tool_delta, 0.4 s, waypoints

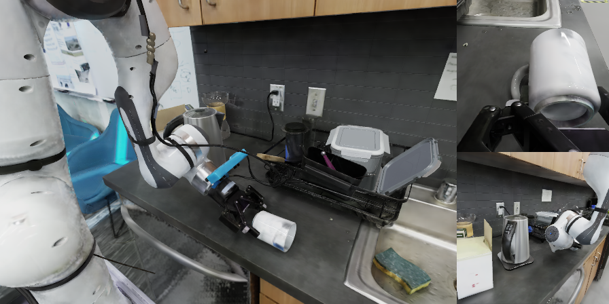R 63 461 455, 74 45 -51, -56 0 -83, 72. Camera 500, -3 47 88, 100 6 0

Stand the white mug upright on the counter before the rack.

R502498499499500500517
